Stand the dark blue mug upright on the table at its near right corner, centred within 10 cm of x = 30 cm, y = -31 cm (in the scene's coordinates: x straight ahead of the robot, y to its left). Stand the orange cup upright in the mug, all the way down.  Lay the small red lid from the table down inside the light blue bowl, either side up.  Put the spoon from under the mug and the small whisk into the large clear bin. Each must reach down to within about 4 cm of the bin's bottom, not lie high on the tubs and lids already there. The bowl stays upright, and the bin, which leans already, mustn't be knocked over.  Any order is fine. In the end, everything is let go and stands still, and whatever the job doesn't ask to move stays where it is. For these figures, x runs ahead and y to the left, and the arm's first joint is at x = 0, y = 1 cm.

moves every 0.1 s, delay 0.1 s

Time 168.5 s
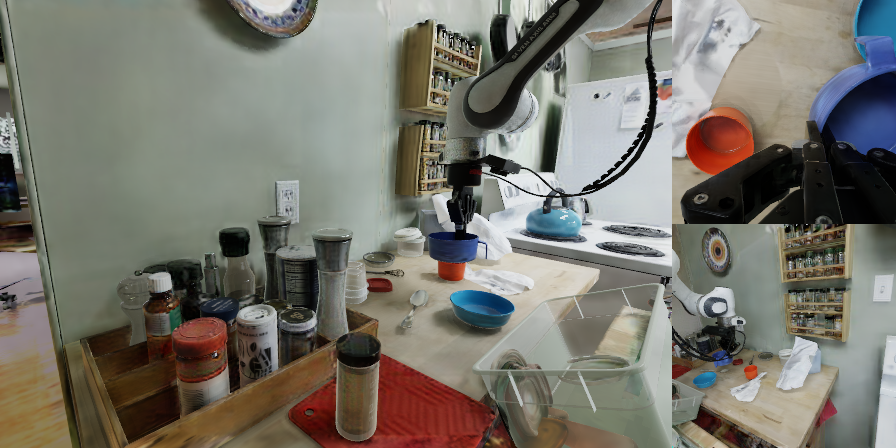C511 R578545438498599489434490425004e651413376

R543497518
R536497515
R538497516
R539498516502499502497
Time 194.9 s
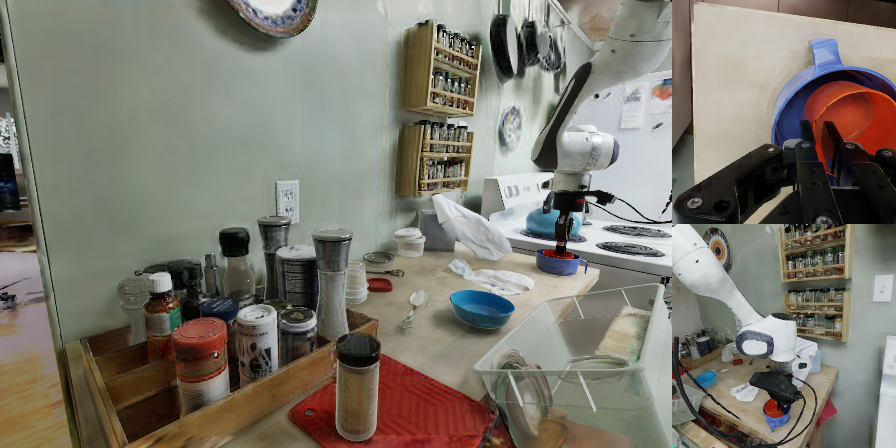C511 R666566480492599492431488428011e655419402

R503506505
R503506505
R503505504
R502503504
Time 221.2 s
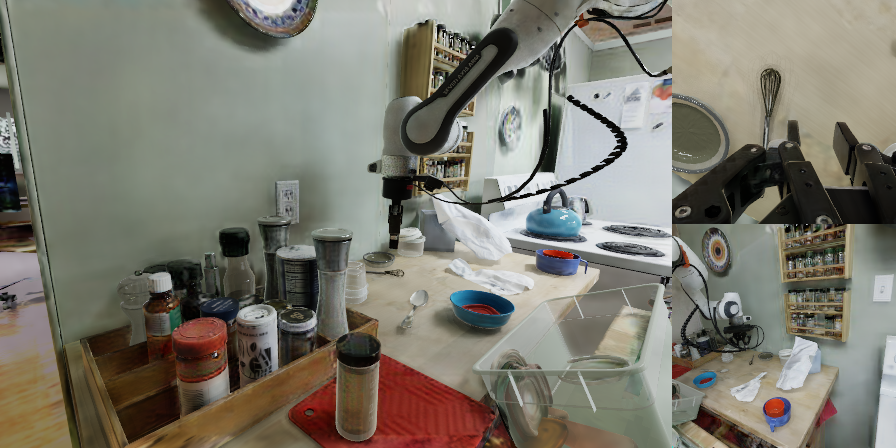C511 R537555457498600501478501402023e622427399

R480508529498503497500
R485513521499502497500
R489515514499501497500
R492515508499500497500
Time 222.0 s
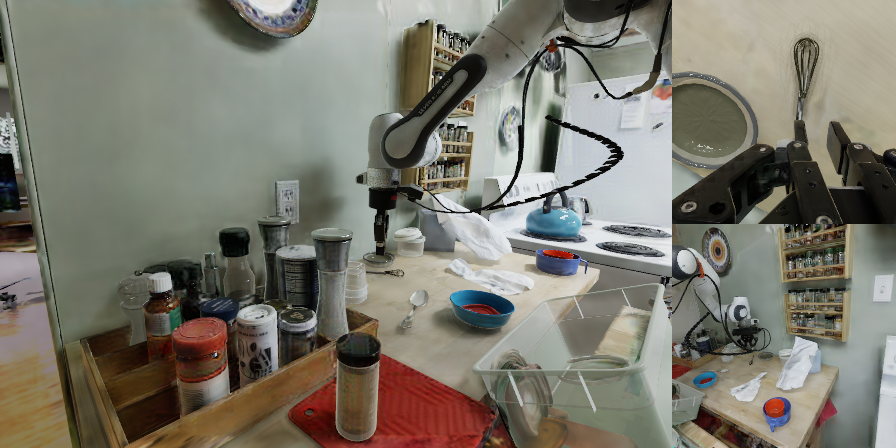C511 R532563464499600500476500403022e616434406

R495507505
R496507505
R496505505
R496502504
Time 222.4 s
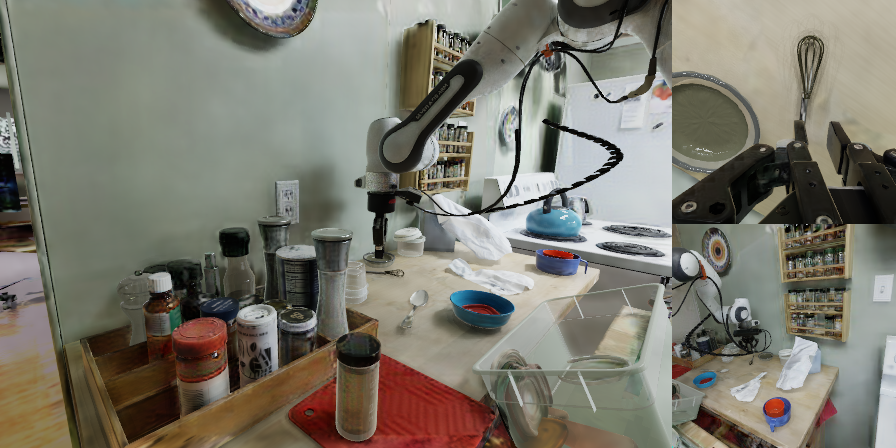C511 R532565464500600500476500403022e615435407

R496500503
R497499503
R497498503
R497499502
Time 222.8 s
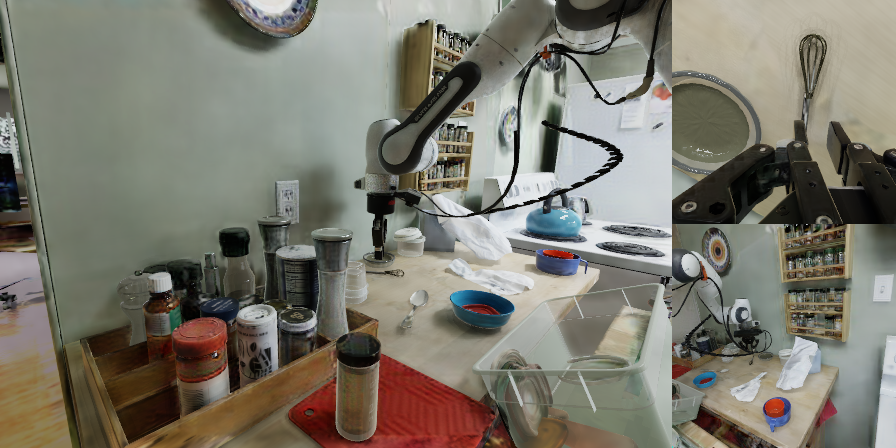C511 R532565465500600500476500403022e614436407

R498499502
hold
hold
hold
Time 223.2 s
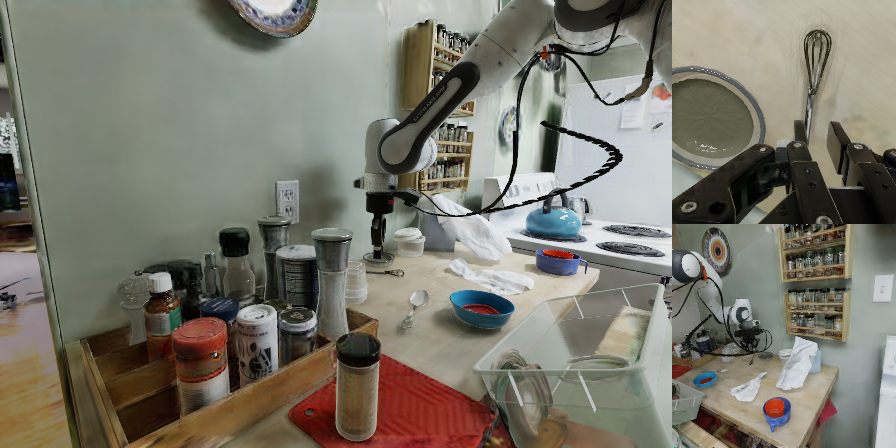C511 R531565466500600501476501403022e614436407

hold
R501499498
R502499499
R502499499
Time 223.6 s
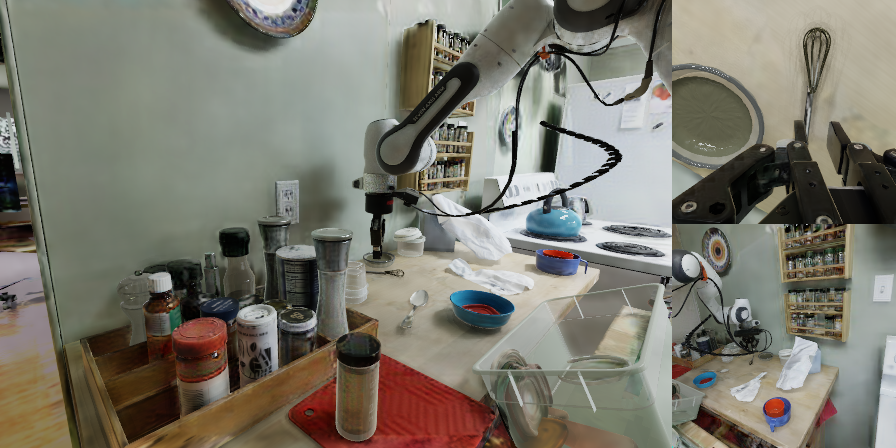C511 R531565466500600501476501403022e613436407

hold
hold
hold
R500509499
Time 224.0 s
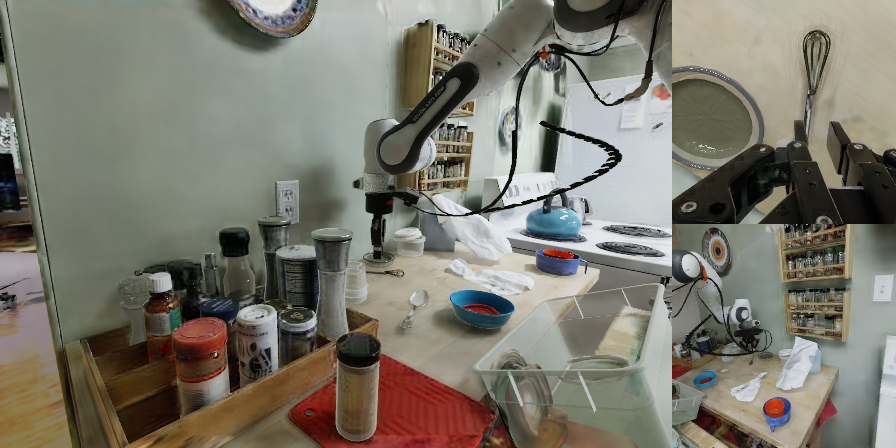C511 R531565465501600500476500403022e613437407

R500516499499501500500
R500522499
R499523500
R497521502
R495518503501501503500
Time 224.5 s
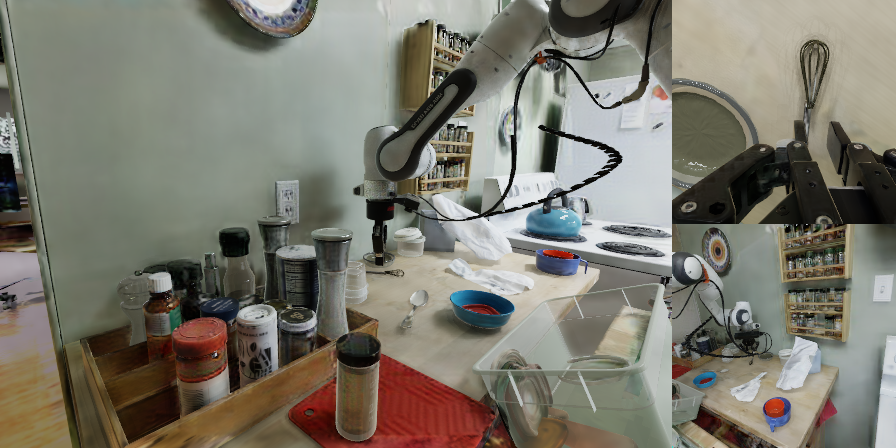C511 R533571464503600498476499403022e612439409

R494515504502501503500
R494513503502501503500
R495512503502501503500
R495512503502501502500
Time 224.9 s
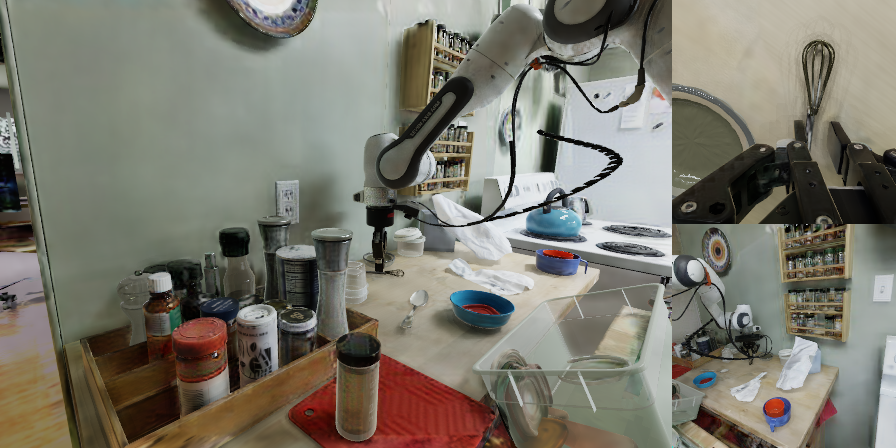C511 R532575465502600499476499403022e610440410

R496510503501501502500
R495507503502501502500
R495505503502501502500
R495503503502501503500
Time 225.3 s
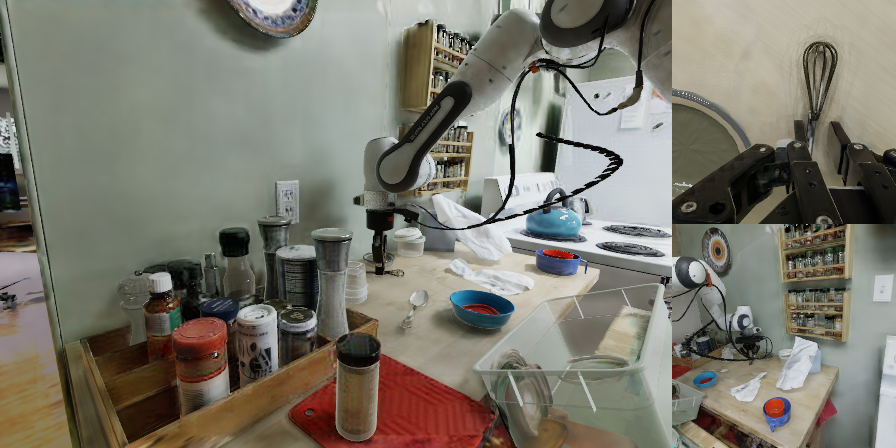C511 R532576464502600498476499403022e610441410

R495503503502501502500
R495503503502501502500
R497503502
R498502501
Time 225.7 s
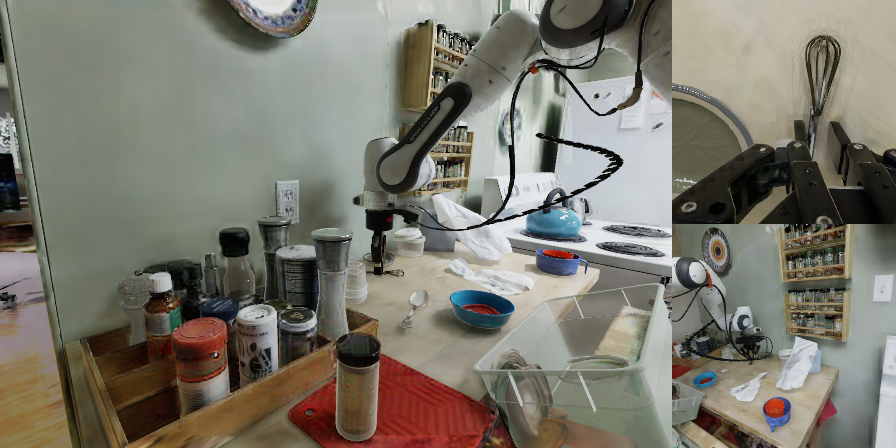C511 R531577465501600500475500403022e610441410

hold
hold
hold
hold
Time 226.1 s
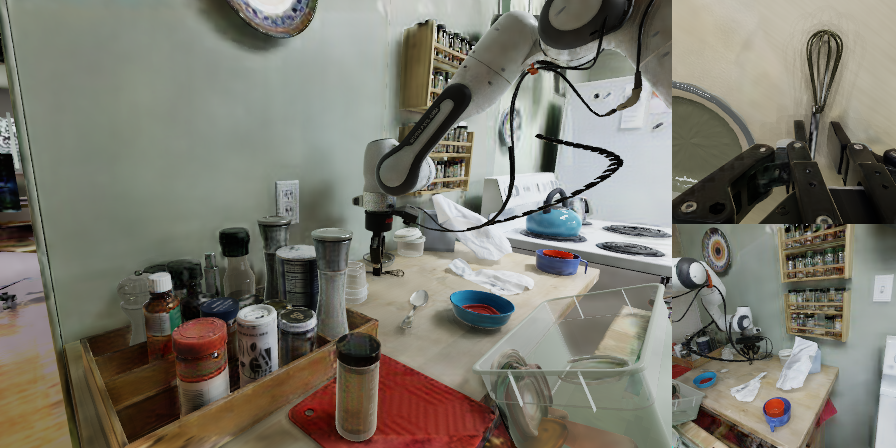C511 R531577465500600500475500403022e609442410

hold
R501500500500500500478
R501500500500500500478
R501500500500500500481
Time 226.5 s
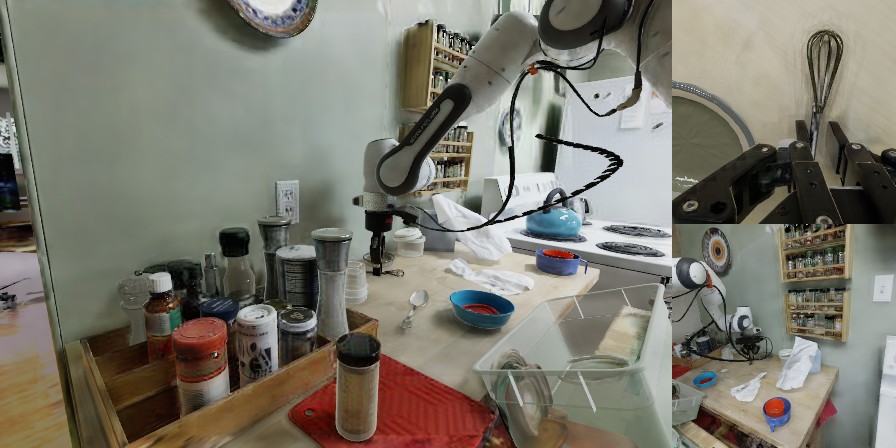C511 R531577465500600500475500403009e609442410

R501500499500500500491
R501500499500500500495
R501500499500500500495
R501500499500500500495
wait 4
R501483499499502500495
R501466499499503499495
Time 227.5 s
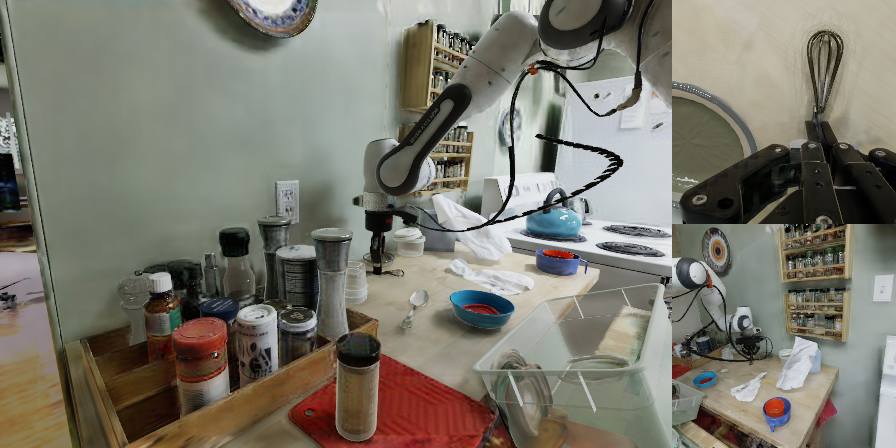C511 R531576466500600501474501403006e610440409

R503446497499510497495
R506430493498517493495
R511429483498521491495
R515435474498523490495
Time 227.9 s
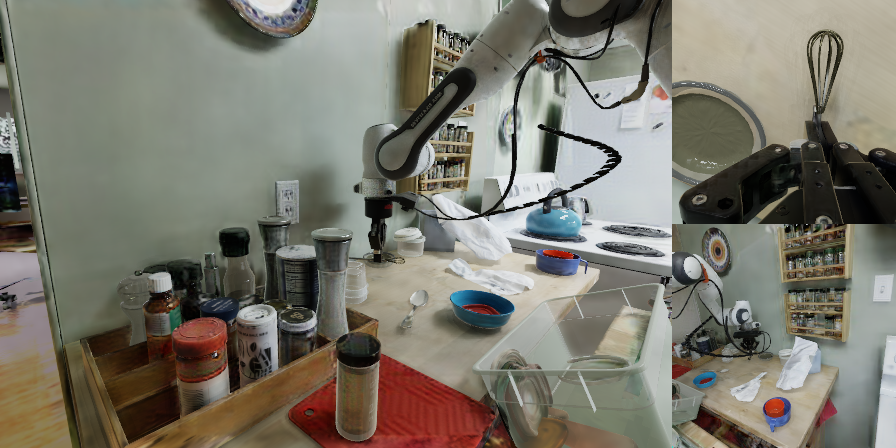C511 R532560464505600500459502409006e614435405

R520454465498522491495
R525470459498521491495
R528482459497518492495
R531488457497517492495
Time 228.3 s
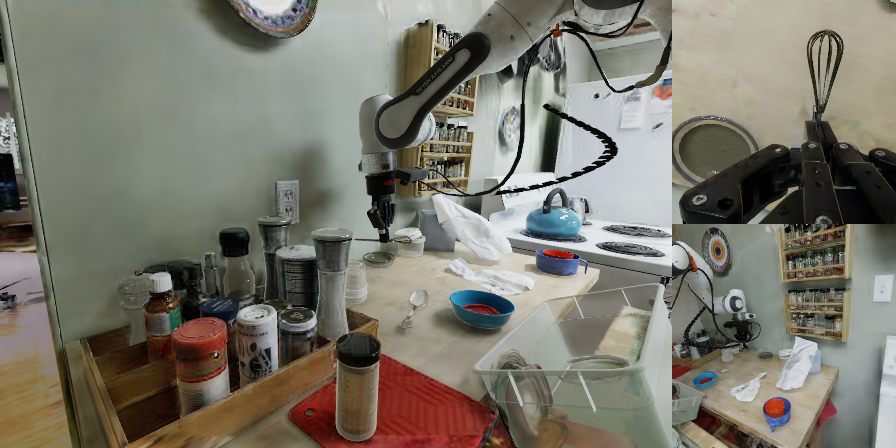C511 R536552455512599498443505418006e617429399

R533490456497516493495
R533489454498517493495
R526489464498512495495
R526488462498512495495
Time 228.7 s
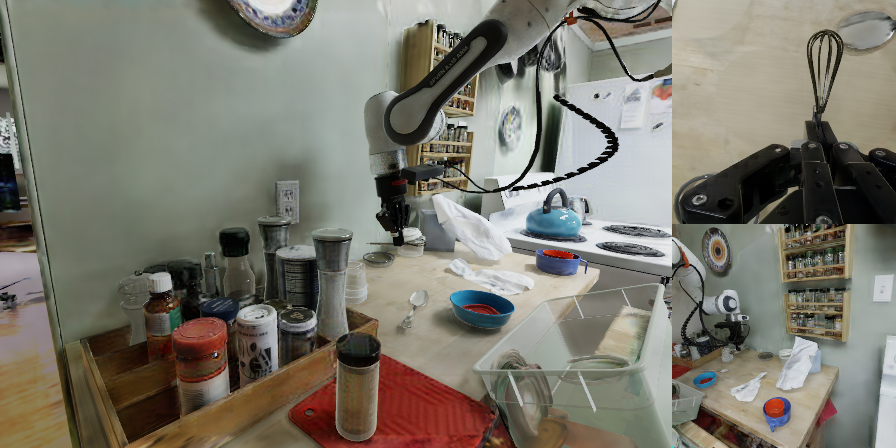C511 R544551443518598496431509429006e621425394

R527488460497513495495
R530488455497516494495
R524488463497512495495
R523487461497513495495
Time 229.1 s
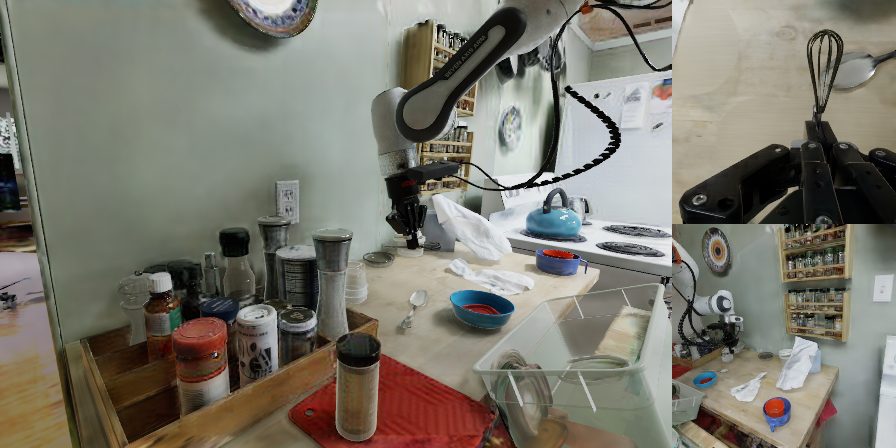C511 R550551435521597494423513437006e625422390

R524487458496514495495
R527488453496516495495
R521488461496512496495
R522488459497512496495
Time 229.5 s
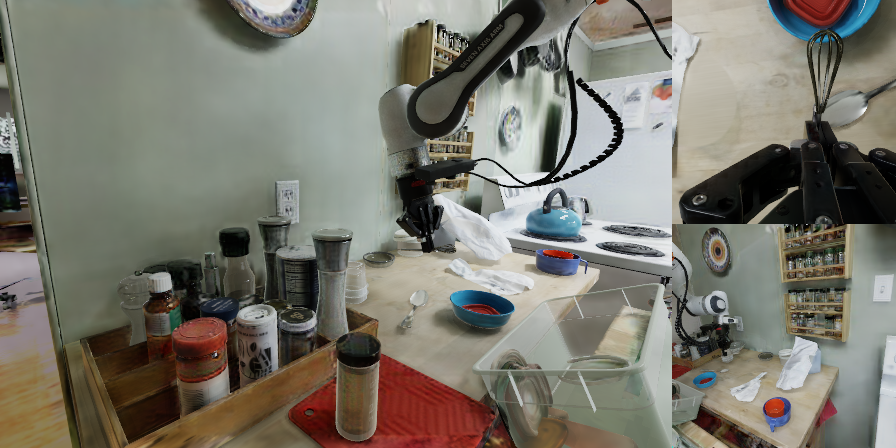C511 R556550425525596490416516448006e629420386

R523487457497513495495
R526487451496515495495
R521488460496512496495
R521487459497512496495
